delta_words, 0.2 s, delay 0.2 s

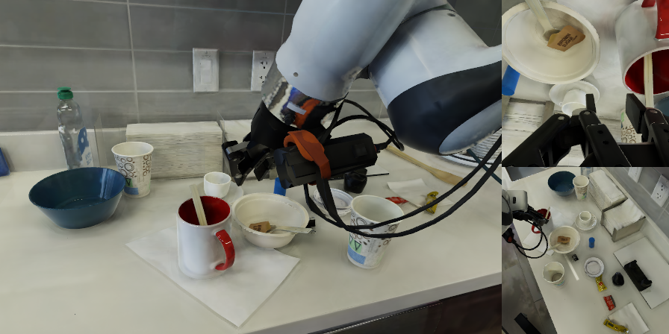R 14 235 453, -26 85 46, -85 2 -52, 36. Camera 407, 3 44 90, 100 -7 0

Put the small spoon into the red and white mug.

R right 56 down 8 near 6 tipnear 13 ccw 8 tipright 8 open 1
